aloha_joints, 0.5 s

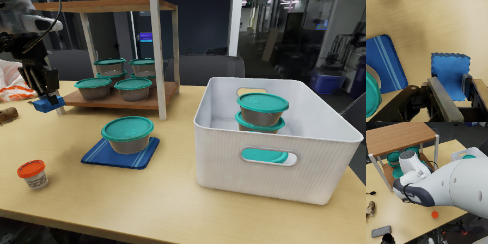R joints 27 -10 13 -139 -1 130 31, 364 298 150, 3 -2 -100, -16 99 -2, 36. Camera 174 -316 338, 71 54 -46, 59 -80 -2
[0.471, -0.169, 0.226, -2.423, -0.014, 2.277, 0.541, 0.41]

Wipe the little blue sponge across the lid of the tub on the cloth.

[0.336, -0.141, 0.065, -2.375, -0.010, 2.244, 0.297, 0.00]
